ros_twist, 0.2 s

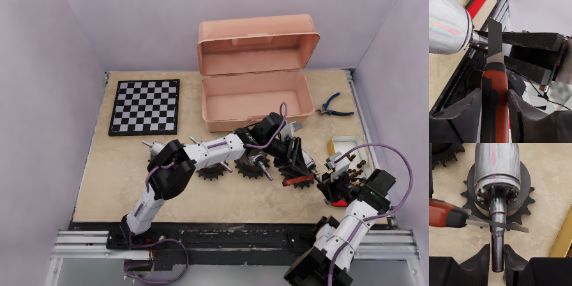R 171 -317 98, 68 38 -62, 51 -86 4, 16. L 186 -241 157, -25 -87 -42, -15 -40 91, 31. Camera -145 12 977, 47 3 -88, 2 -100 -3

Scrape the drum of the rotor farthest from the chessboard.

right_twist: {linear: {x: 0.000, y: 0.000, z: 0.000}, angular: {x: 0.00, y: 0.00, z: 0.00}}
right_gripper: {position: 0.000}
left_twist: {linear: {x: 0.043, y: 0.053, z: 0.067}, angular: {x: 0.09, y: -0.02, z: 0.19}}
left_gripper: {position: 0.000}
